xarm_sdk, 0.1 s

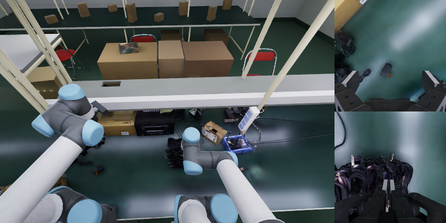R 294 -172 107, 11 0 -99, -99 3 -11, 1. L 336 288 317, 1 0 -100, -66 -75 -1, 85. Camera -96 -50 967, 66 -2 -75, -4 -100 0
right.set_servo_cartesian([294.2, -171.5, 107.4, -173.8, 0.2, -91.8])
right.set_gripper_position(13)
left.set_servo_cartesian([335.6, 288.3, 316.8, -179.4, -0.3, -41.4])
left.set_gripper_position(849)

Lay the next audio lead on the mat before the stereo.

right.set_servo_cartesian([295.8, -174.0, 125.7, -173.5, 0.2, -91.8])
right.set_gripper_position(0)
left.set_servo_cartesian([335.5, 288.3, 316.8, -179.4, -0.3, -41.4])
